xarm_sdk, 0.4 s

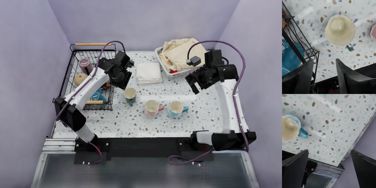R 249 -300 265, 47 5 -88, 49 -85 21, 85. L 287 126 203, 35 -11 -93, -42 -91 -5, 42. Camera -183 2 957, 49 1 -87, -1 -100 -1
right.set_servo_cartesian([249.3, -299.9, 264.7, 166.3, -24.8, 35.7])
right.set_gripper_position(841)
left.set_servo_cartesian([287.3, 126.4, 203.1, -176.8, -21.2, -25.8])
left.set_gripper_position(417)

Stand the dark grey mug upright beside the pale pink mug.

right.set_servo_cartesian([256.2, -340.6, 249.3, 172.0, -32.3, 10.6])
right.set_gripper_position(845)
left.set_servo_cartesian([281.1, 93.2, 180.3, -178.2, -17.3, -30.4])
left.set_gripper_position(414)
